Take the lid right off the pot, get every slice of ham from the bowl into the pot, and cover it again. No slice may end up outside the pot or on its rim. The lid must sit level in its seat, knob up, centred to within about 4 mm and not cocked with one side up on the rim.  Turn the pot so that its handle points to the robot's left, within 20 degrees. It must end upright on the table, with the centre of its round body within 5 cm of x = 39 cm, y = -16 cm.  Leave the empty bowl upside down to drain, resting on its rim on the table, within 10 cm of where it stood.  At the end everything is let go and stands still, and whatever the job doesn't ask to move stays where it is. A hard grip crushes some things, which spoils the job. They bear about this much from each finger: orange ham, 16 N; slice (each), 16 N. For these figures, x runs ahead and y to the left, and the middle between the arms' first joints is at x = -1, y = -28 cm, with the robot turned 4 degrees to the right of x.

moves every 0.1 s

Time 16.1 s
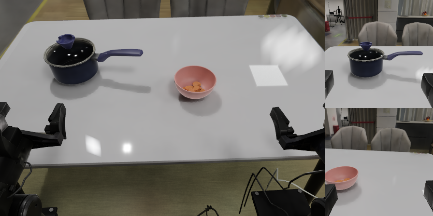C547 R567587333484506599599497516093 L432586335501501600600505499093

L500495502498500500500
L500491503496500500500
L500478510490500500500
L500468516486499500500
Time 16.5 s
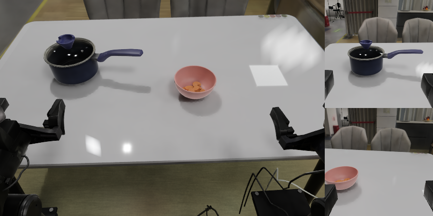C547 R567587333484506599599497516093 L432582337501508600600505499093

L500474514489500501500
L501475518488499499495
L501476523485499498495
L501476523486499497500
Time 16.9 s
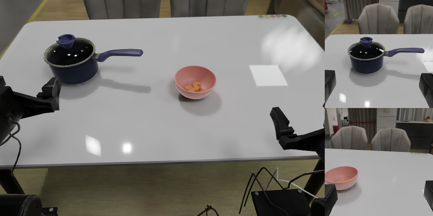C547 R567587333484506599599497516093 L432573343500523597600505499089

L503476526487498492500
L504479528486497488500
L506482531486495483500
L508485531487494481500
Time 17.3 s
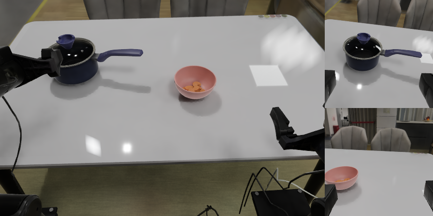C547 R567587333484506599599497516093 L434566352500538593599490503089

L508489532488493480495
L508491532488492480495
L509493534488492481495
L510494534488491480500
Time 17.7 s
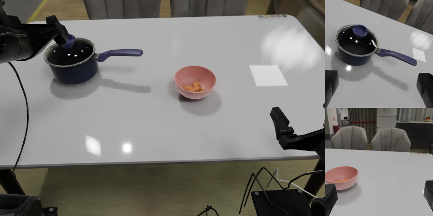C547 R567587333484506599599497516093 L436565364501551586595472516083

L511497534488490480500
L512498534488489480500
L513501534488488481500
L513503533488487482500
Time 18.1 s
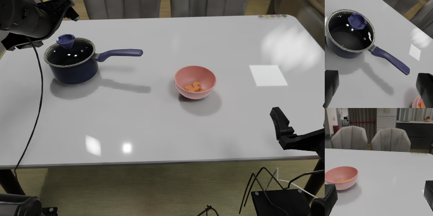C547 R567587333484506599599497516093 L439566376502562578585458532082

L514506532488486483495
L513508531488485484495
L513510530489485485500
L512511528489484486500
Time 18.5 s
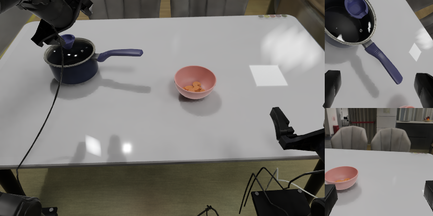C547 R567587333484506599599497516093 L445574391502574567567449555077

L508503516493489491500
L508503514493489492500
L508505515493488492500
L507501510494490494500
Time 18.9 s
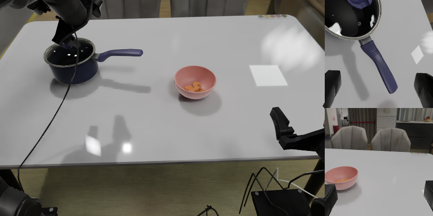C547 R567587333484506599599497516093 L448581400501581559553449568077

L507505510493488494495
L508507512493486493495
L507502508495488494500
L507505507494487495500
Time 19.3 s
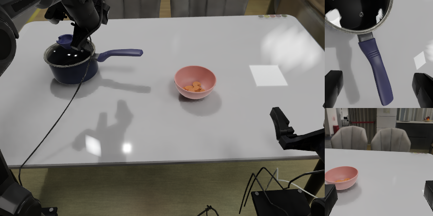C547 R567587333484506599599497516093 L452590407500586551539453579073

L507503505494488496500
L507502505494488496500
L503493498497492497500
L501489496498493498500
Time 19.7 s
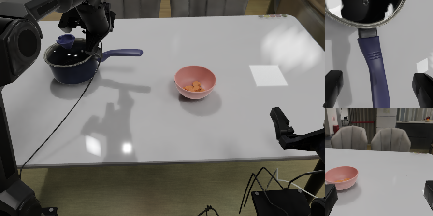C547 R567587333484506599599497516093 L454598412498589545527457586073

L501486495498493499500
L502485495498493499500
L501485493498494499500
L500482492499495500500
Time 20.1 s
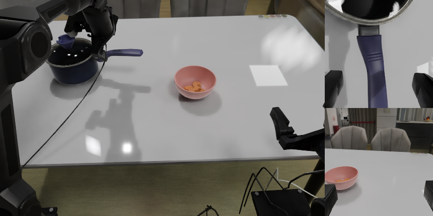C547 R567587333484506599599497516093 L456603414497591541520460589073

L499480492499496500500
L500479492500496500500
L499479491500496500500
L499479491499496500500
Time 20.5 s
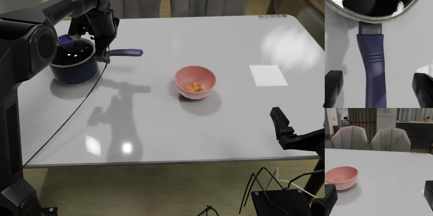C547 R567587333484506599599497516093 L457606415497592540516461591073

L498476490
L498473489
L497471488
L497470488
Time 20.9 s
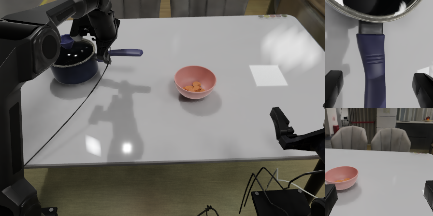C547 R567587333484506599599497516093 L457607416497592538514462592073

L497470487
L497470487
L497471489
L498475493
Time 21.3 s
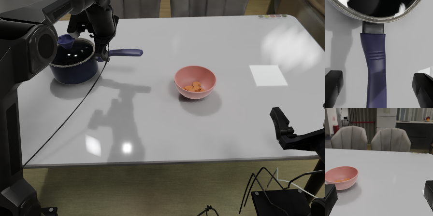C547 R567587333484506599599497516093 L457602414496592538514463592073

L499485496
L499494498
hold
hold
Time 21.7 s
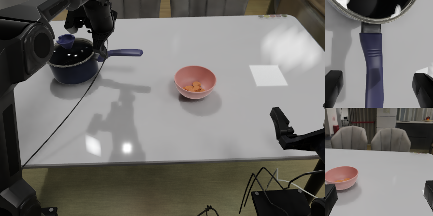C547 R567587333484506599599497516093 L456599413496592539514462591073

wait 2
L500506501499500500495
L501510503
L501521507496501500494
L501529510494502500500
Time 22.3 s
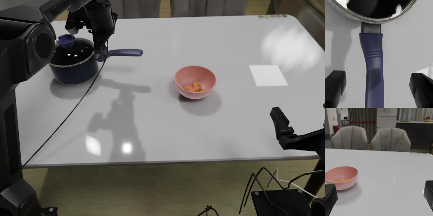C547 R567587333484506599599497516093 L457601414495592538515463592066

L501529510494501500500
L502526507495501499500
L501521506496501499500
L500518506496501499500
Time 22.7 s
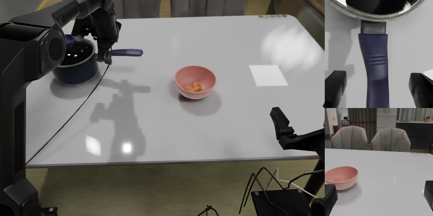C547 R567587333484506599599497516093 L457609416495594534516467593065

L500516506496501499500
L500514504496500499500
L499510502497500498500
L499509501498500498495
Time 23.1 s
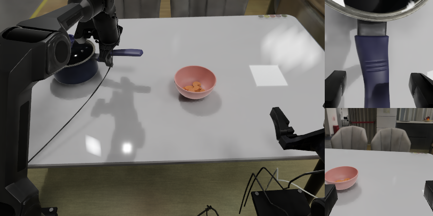C547 R567587333484506599599497516093 L457613417495595531517470594064

L499509502498500498495
L500511503
L500510503
L500507503
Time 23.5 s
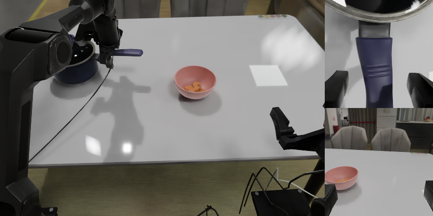C547 R567587333484506599599497516093 L457615418495595530517471594061

L500504503
L500503503500500499481
L500503503500500499481
L500502502500500499491
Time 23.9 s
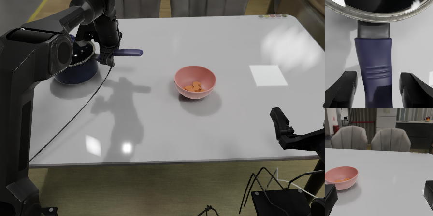C547 R567587333484506599599497516093 L457616418495595530517471594042

L500502502
L500502502
L500502502
L500501501500500499473
L500501501500500499473
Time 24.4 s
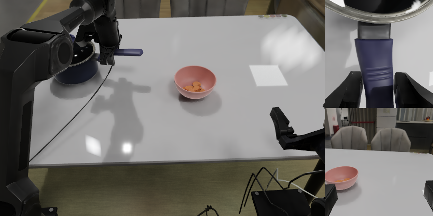C547 R567587333484506599599497516093 L457616418495595530517471594030

L500500501500500499485
L500500500500501499487
L500500500500500500487
L500500500500500500487
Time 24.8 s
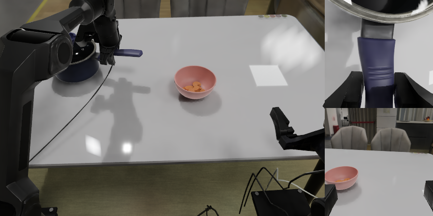C547 R567587333484506599599497516093 L457616418496595530517471594028

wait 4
L503500497500502500490
L506500495500503500490
L514500486500508500490
L522500478500512500490
L529501469500517500490
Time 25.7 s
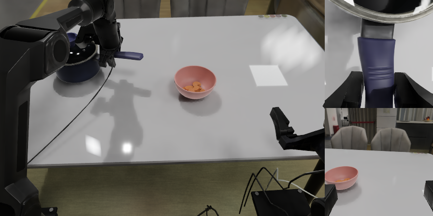C547 R567587333484506599599497516093 L458616416497595530522471593028

L534500464499519499490
L528500471500515499490
L526500470500515499490
L524500466500516500490
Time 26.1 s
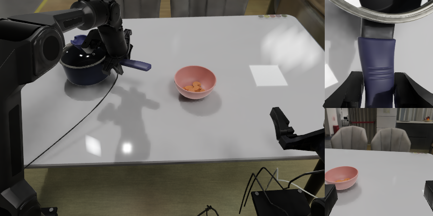C547 R567587333484506599599497516093 L467616405504595530540471587028

L520500471500514500490
L521500468500515500490
L520500465500516500490
L516500470500514500490
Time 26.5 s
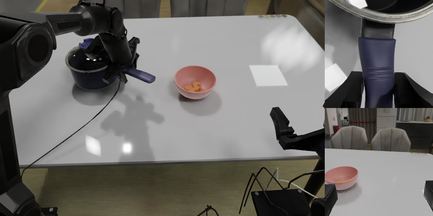C547 R567587333484506599599497516093 L471616396508596528551472581028

L516499467500515499490
L516499464501517499490
L513500469501515500490
L513500467501515500490
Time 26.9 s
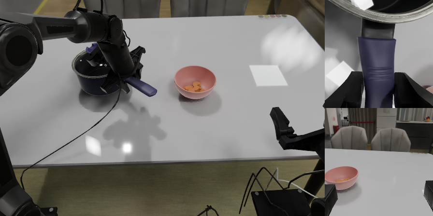C547 R567587333484506599599497516093 L475616383513596526564472572028

L512500465501516500490
L510500471501514500490
L509500468501515499490
L508500465501517499490
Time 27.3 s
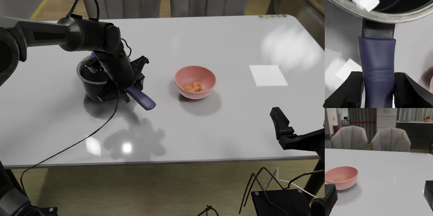C547 R567587333484506599599497516093 L477616372517596523574472561028

L507500471501515499490
L507501469501515499490
L506501470501515499490
L505501471501514499490
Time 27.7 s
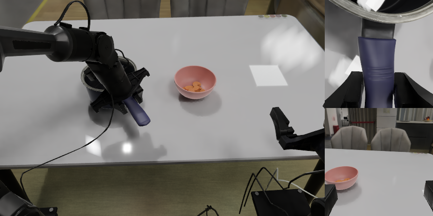C547 R567587333484506599599497516093 L477616362521596520582472551028

L505501475501512499490
L505501480501510499490
L504502484501509499490
L504502487501507499490
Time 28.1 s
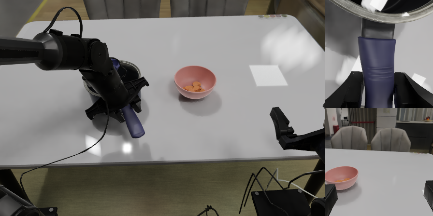C547 R567587333484506599599497516093 L476615354523596517587472540028

L505502490501506499490
L505502495501504499490
L505502496501504499490
L505502495501504499490
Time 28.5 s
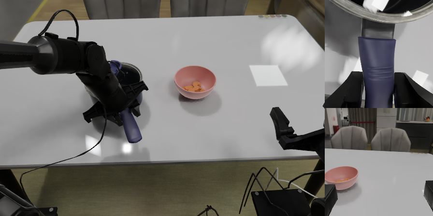C547 R567587333484506599599497516093 L476615351524596517589471536028

L505503494500504499490
L506503497500503499521
L505503500500502499521
L505504500500501499514
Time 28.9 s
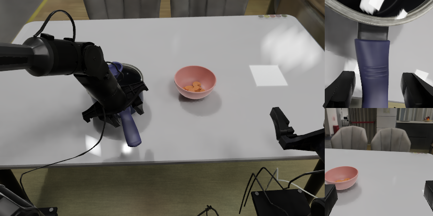C547 R567587333484506599599497516093 L476614351525595519590469532047

L504507498
L504508497497500500500
L504509496496500500500
L502509496496500507500
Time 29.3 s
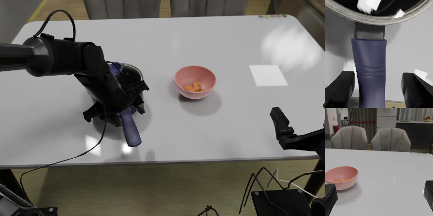C547 R567587333484506599599497516093 L477614350526595519589469532047

L499508497496499515500
L496506498497498520500
L492504499498498523500
L491503499499498524500
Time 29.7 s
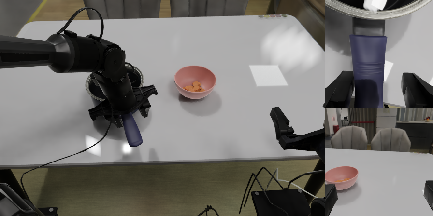C547 R567587333484506599599497516093 L478615350511598517593484533047

L490503499499498525500
L490502500499498518500
L490502500499498512500
L490501500500499507500
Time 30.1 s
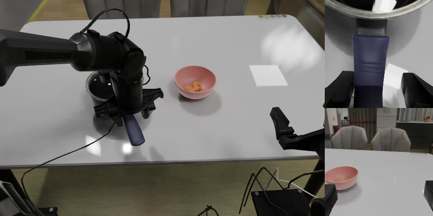C547 R567587333484506599599497516093 L478615350495598517594499534047

L491501500500500506500
L491501500500500505500
L491501499499500505500
L492501499499500505500
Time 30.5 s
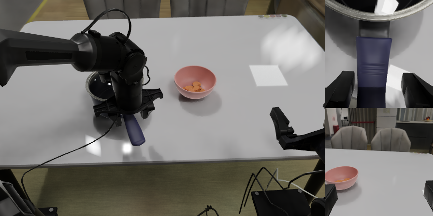C547 R567587333484506599599497516093 L477615350492598517594501534047

L494501499499500503500
L497500500
hold
hold
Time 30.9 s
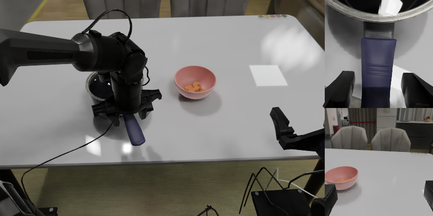C547 R567587333484506599599497516093 L476615350490598517594503534047

L499500500500500500467
L499500500500500500467
L500500500500500500481
L500500500500500500487
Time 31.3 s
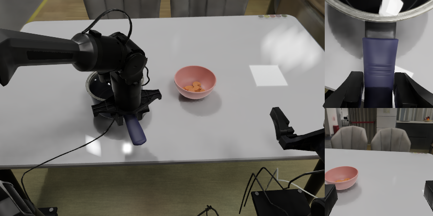C547 R567587333484506599599497516093 L476615350490598517594504534028

L500500500500500500487
L500500500500500500487
L497500499500503500490
L494500498500505500490
L486501496500512500490
L479501494500518500490
L473501493500522500490
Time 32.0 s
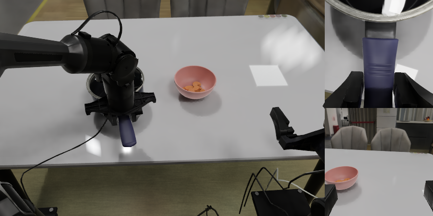C547 R567587333484506599599497516093 L472615349492598518598504521028

L472500493500523500490
L472500494500524499490
L473500496500524499490
L474501499500525499490
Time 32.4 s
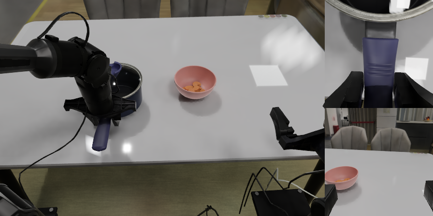C547 R567587333484506599599497516093 L461615348496598518600505496029

L474501501500525499490
L475501504500525498490
L476501505500525498490
L478501507500525498490
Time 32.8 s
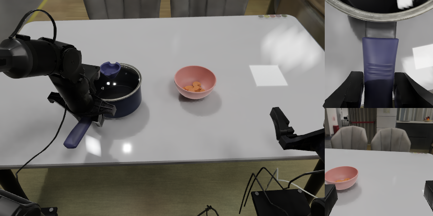C547 R567587333484506599599497516093 L451615349501599517595504470029

L479501509501526498490
L480500512501525497490
L481500514501525497490
L483500517500524497490
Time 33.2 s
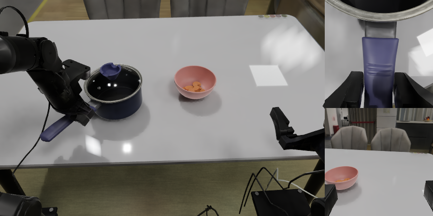C547 R567587333484506599599497516093 L442615352506599515582504443029

L485500520500523496490
L487500522500523496490
L488500523500523496490
L489500524500523496490
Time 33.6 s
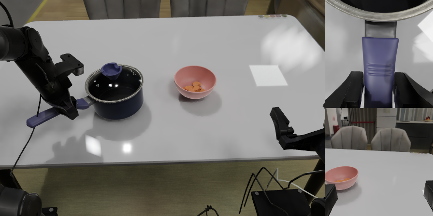C547 R567587333484506599599497516093 L435615359510599512563503423029

L490500524500522496490
L493499524500521495490
L496499522500518495490
L500499518500514495490
